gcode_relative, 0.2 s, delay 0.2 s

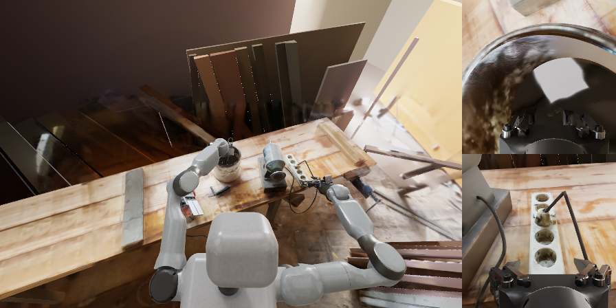R 613 -498 60, 73 21 -66, 27 -96 0, 89. L 745 13 77, 34 -19 -92, -92 14 -37, 41. Camera -85 -23 1144, 65 2 -76, 0 -100 -2

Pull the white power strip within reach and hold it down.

T1 G91 G1 X9.8 Y2.4 Z-9.4
T2 G91 G1 X0.0 Y0.0 Z0.0 A0.0 B0.0 C0.0 S41.5
